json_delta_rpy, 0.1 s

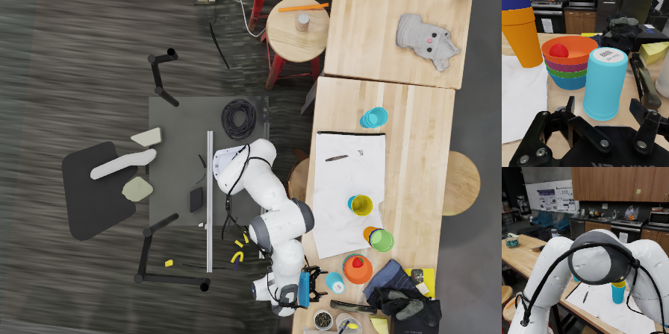R 337 -494 56, 92 0 -40, -1 -100 -2, 87. Camera 54 -4 2015, -2 0 -100, 100 0 -2

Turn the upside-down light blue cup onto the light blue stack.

{"arm": {"position": {"x": 7.3, "y": 0.2, "z": -5.2}, "grip": 0.98}}
